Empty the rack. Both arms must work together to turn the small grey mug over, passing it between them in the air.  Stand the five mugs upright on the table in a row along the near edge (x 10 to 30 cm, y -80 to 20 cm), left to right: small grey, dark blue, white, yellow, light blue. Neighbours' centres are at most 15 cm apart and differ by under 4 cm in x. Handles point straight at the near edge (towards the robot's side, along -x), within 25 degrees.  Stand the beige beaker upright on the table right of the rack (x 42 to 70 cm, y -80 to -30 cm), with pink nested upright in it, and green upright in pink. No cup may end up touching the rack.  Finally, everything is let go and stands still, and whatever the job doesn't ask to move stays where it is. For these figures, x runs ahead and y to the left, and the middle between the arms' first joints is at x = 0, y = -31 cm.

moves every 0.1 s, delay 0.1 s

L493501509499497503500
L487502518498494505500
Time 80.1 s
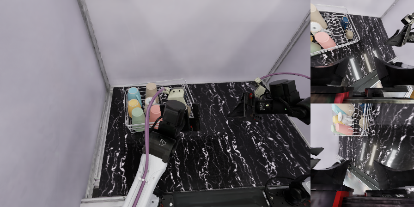C550 R587651358438564546578559522088 L531635345544542579587459473088

L474502535496488510500
L464498547496484514500
L451494560496480518500
L442495566495478520500
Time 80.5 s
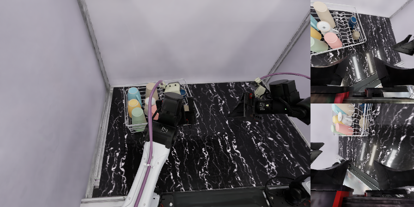C550 R587651358438564546578559522088 L524639355531551580593465486088

L436495564495478521500
L436495563496479521500
L442497553496482520500
L447497545497484518500
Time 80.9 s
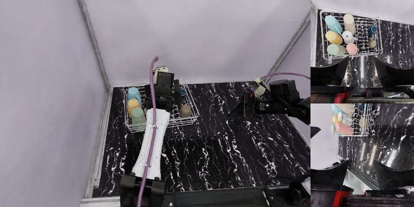C550 R587651358438564546578559522088 L506641378501562579598484512088

L455495534498487515500
L461492528499489513500
L473490517500492509500
L483489509501495506500
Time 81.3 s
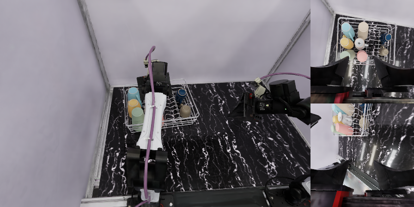C550 R587651358438564546578559522088 L496643387486564576597495522088

L490490502501498504500
L493489501502499503500
L493489501502499503500
L494489502502498503500
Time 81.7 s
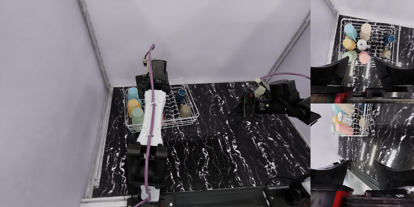C550 R587651358438564546578559522088 L494643388483564575597498524088

L494489502502498502500
L496492501
L498498500
L499503500
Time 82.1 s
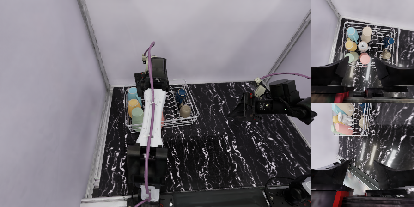C550 R587651358438564546578559522088 L493639389481562576597499525088

L500503500
L501503500
L501503500
L501502500
L501502500
L501502500
L501502500
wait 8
L501507510500501500500
L501512519
L502523538502502500500
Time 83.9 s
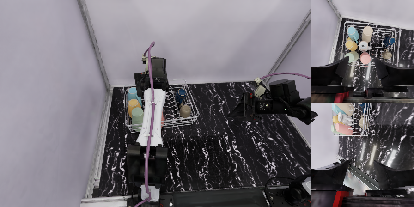C550 R587651358438564546578559522088 L493642389480564575597500525088

L503528553504503499500
L502530566507504499500
L502530573510505498500
L502521571512505498500
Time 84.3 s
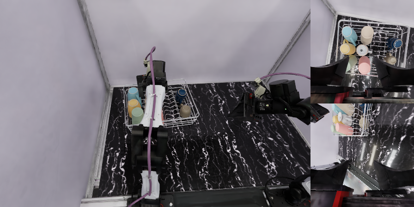C550 R587651358438564546578559522088 L493656401480567572597502525088

L502512568514505498500
L501501557515505499500
L500495548515504499500
L499487533513503499500
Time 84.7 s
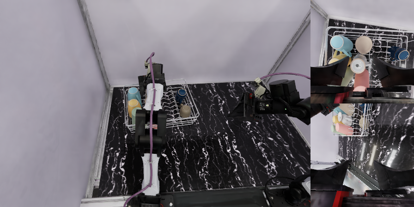C550 R587651358438564546578559522088 L493670418483564575598500522088

L500481524511503499500
L500477517509502499500
L501476514509502499500
L501480512507502500500
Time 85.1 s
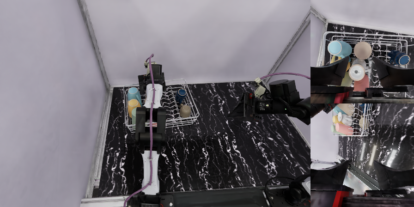C550 R587651357438564546578559522088 L492670422484562577598499521088

L501483511506502500500
L501484509505502500500
L500488507504501500500
L500496503
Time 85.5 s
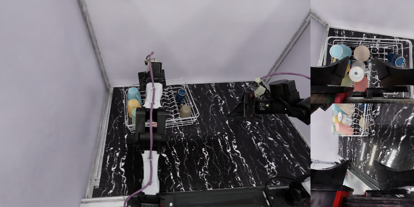C550 R587651357438564546578559522088 L493665424485557581598498520088

hold
L500502499
L500503499
L500503499
L500502499
L500503499
L500503499
L500502499
L500502499
L500502499
L500502499
L500502499
L500502499
L500502499
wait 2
L500506501
L500511503
L500518507
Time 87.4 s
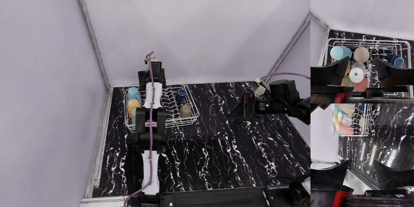C550 R587651357438564546578559522088 L493666425485557581598498520088

L499523510
L498525512
L498524512
L497520511
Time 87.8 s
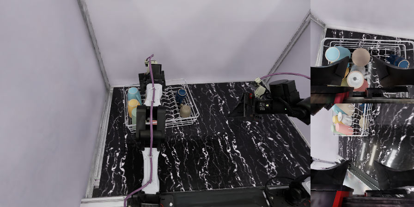C550 R587651357438564546578559522088 L493673428485558580598498520088

L497517510
L497512508
L498509507
L498505505
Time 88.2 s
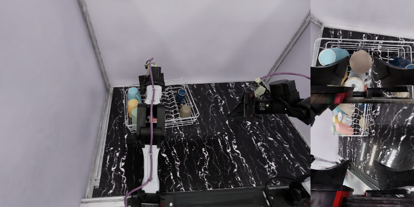C550 R587651357438564546578559522088 L492678430485558580598498520088

L499502504
L499500502
L499499502
L499499502
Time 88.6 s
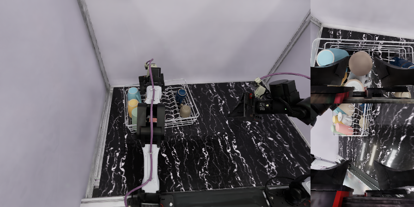C550 R587651357438564546578559522088 L492679430485558580598498520088

hold
hold
hold
hold
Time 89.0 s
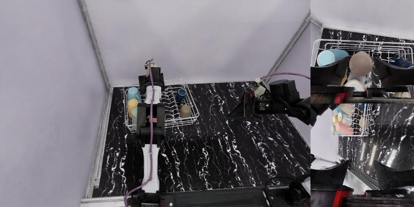C550 R587651357438564546578559522088 L492678431485557581598498520088

L500502499
L501502498
L500502498
L500501498
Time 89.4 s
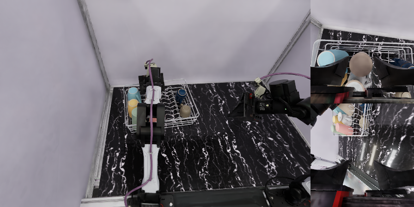C550 R587651357438564546578559522088 L492679431485557581598498520088

hold
hold
hold
R500500500500500500460 L500499500500500500460
R500500500500500500460 L500499500500500500460
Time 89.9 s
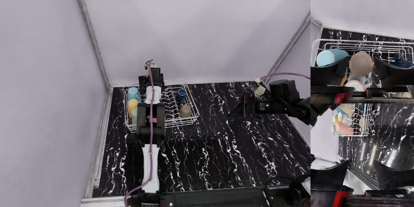C550 R587651357438564546578559522083 L492679431485557581598498520083

R500500500500500500469 L500499500500500500460
L500499500500500500460
L500499500500500500460
L500499500500500500460
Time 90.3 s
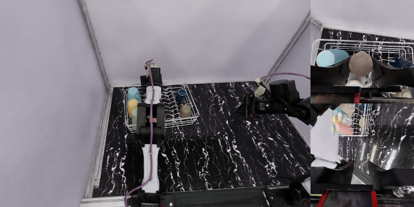C550 R587651357438564546578559522047 L492679431485557581598498520068

hold
R498498501502500501500 L500488500
R497496503503500502500 L500477499
R495493505506501503500 L499456499
R493489508509501505500 L498435499501499501490
R490484511513502507500 L503417502503504492490
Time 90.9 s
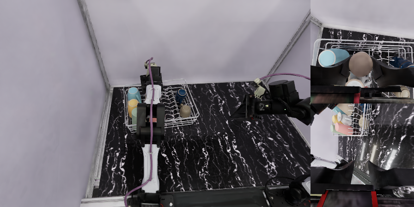C550 R586652358438564546578559523047 L492674431485559579598498520068

R488478513516502509500 L508410502505508484490
R487472517520503511500 L519423494503514473490
R485468519522503512500 L530443487499517466490
R484465521524504514500 L545472479493521461490
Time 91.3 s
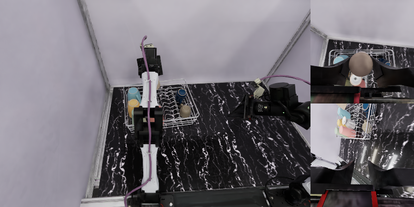C550 R583651359435556551575560528047 L492647433498552585598485512068

R483463522525504515500 L557487475490524459490
R484460522526505516500 L565493473490526458490
R485457522527505516500 L567489472491526457490
R485454521528505516500 L567486470491525457490
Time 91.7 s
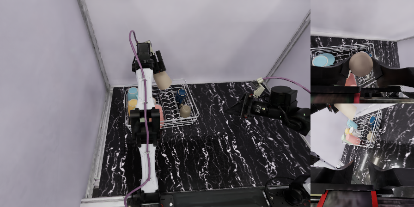C550 R578647364431538562569561539047 L506644427537552577585448494068

R486452520528505517500 L566479468491524456490
R487452518527505517500 L566468467491522457490
R489453517526505516500 L567458465491521457490
R490455515524505516500 L565453461486518460490
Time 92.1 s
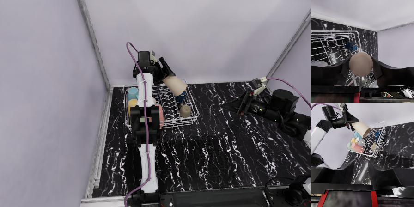C550 R575640367429520568564560549047 L519649421563545563562422494068

R491460514523505515500 L566452457482517462490
R493466512520505513500 L561455456477514468490
R496469510518505512500 L554460457474511473490
R494472511515504510500 L543465461474508479490
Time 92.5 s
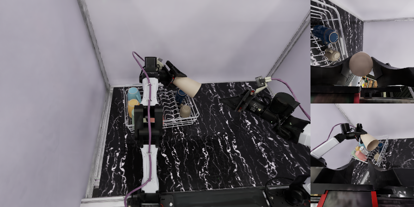C550 R571633370430499572558558557047 L537647412583533545531406511068

R492476512513503508500 L534471465474506483490
R489483513509503505500 L527474470478505487490
R489487513507503504500 L522475472481504489490
R493483510507503503500 L516476476487504492490
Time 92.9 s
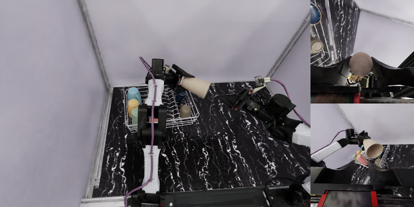C550 R568634373431494572557557559047 L545646407588532536521407532068

R497476508508502504500 L511477479491504494490
R499472506509502504500 L508476482496504495490
R500471505509502505500 L507475483498504496490
R499473504508502504500 L507475484499504496490
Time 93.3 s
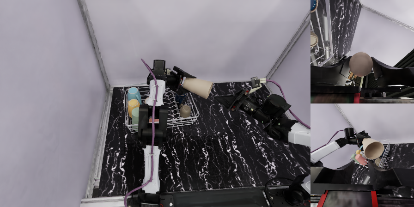C550 R567634373431493572557557559047 L546646406588532534518410538068

R500475505507502504500 L507475484500504496490
R500478504506502503500 L507476486500504497490
R500485503504501502500 L506482489501503498490
R500495501 L503491494
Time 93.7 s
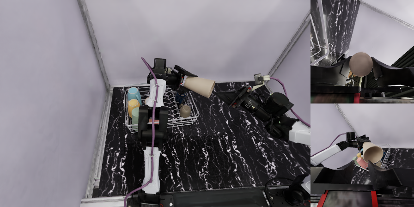C550 R567627375433486573556555562047 L548640402590530531517409538068

hold
R500504500 L499503504
R500504500 L498503504
R500504500 L498503505
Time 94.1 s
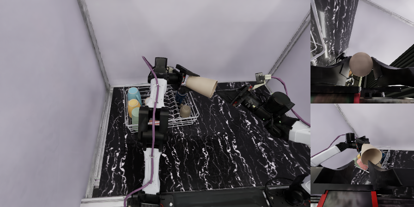C550 R567627375433486573556555562047 L548639401591530530517409538068

R500503500 L498503505
R500503500 L499503504
R500503500 L499504504
R500503500 L500506503
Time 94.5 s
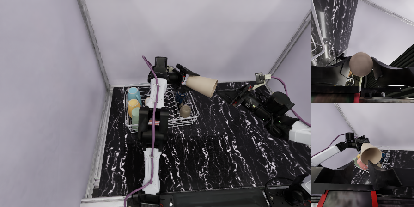C550 R567627375433486573556555562047 L548638401591529530517409538068

R500503500 L499505503
R499503499 L500505503
R499503499 L500505503
R499503499 L500505503
R500503500 L500505503
R500502500 L500505503
L500504502
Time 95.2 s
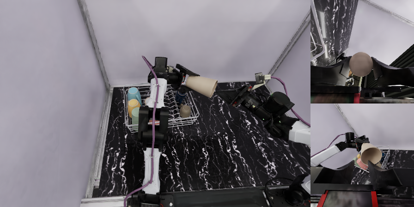C550 R567627375433486573556555562047 L548639401591529530517409538068

L500501502
hold
hold
R495502502500500500516
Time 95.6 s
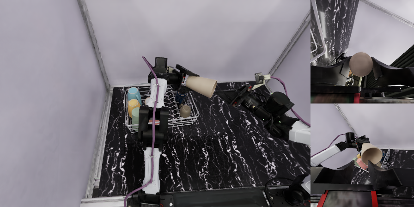C550 R567627375433487573556555562047 L548640401590530530517409539068

R491503505499501500516
R486504510499501500512
R482500513
R484494515502502502500
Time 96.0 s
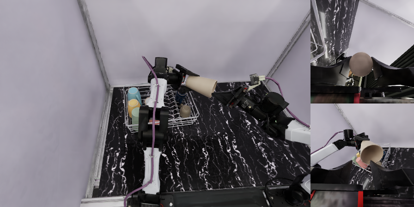C550 R563632377432490573557555561062 L548640402590530531517409538068

R487492514503502503500
R491489511503502503500
R493487509504503504500
R496484506505502504500
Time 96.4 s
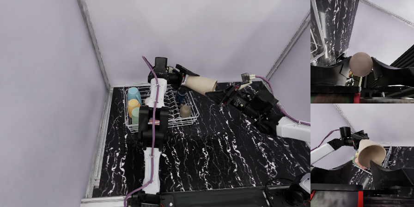C550 R559634380432493573558556560062 L548640402590530531517409538068

R498483504505502504500
R500484503504502504500
R501483503504502504500
R501483503504502503500
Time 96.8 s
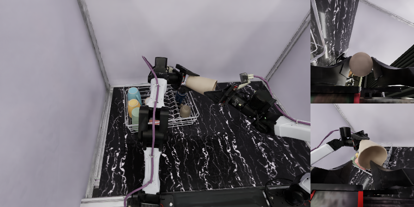C550 R559634380432492573558556560062 L548640402590530531517409538068

R501484502504502503500
R501486502504502503500
R501491501503501502500
R501495500
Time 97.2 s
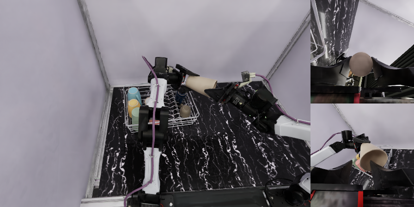C550 R559631381433488574557555561062 L548640402590530531517409538068

R501498500
hold
hold
hold
R500500499500500500460
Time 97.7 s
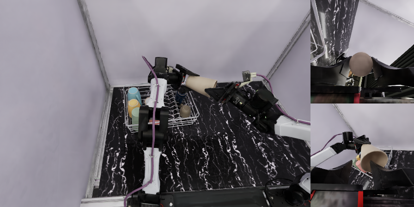C550 R559630381434487574557555561062 L548640402590530531517409538068

R500500499500500500460
R500500499500500500460
R500500500500500500475
R500500500500500500479
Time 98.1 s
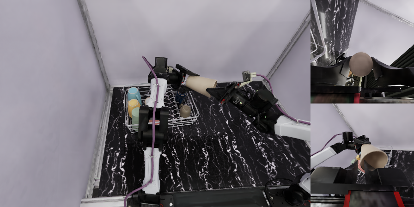C550 R559630381434487574557555561014 L548640402590530531517409538068

R500500500500500500492
R500500500499500500495
R500500500499500500495
R500500500499500500495
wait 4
L499500500500500500521
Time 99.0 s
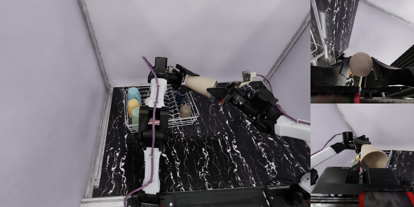C550 R559630381433487574557555561005 L548640402590530531517409538068

L499500500500500500521
L500500500500500500520
hold
R500496499
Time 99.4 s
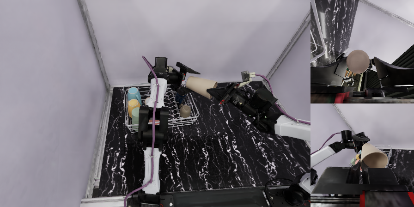C550 R559631381433490574558555560005 L548639402590530531517409538088

R500495499
R501495499
R511495495 L490502506
R521495491501500500496 L481503512
R539502500496502491496 L473508507503498507500
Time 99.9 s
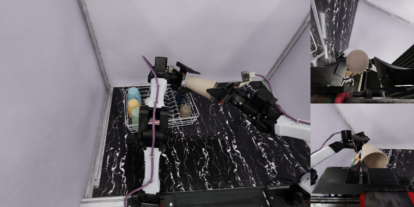C550 R559630381433489574558555560005 L548639403590529531517408536088

R555512511491504482496 L466516496504496515500
R565532521483504471496 L463522480506495526500
R566549524477503463496 L462521470509494535500
R562563518472500459496 L459515462512494542500
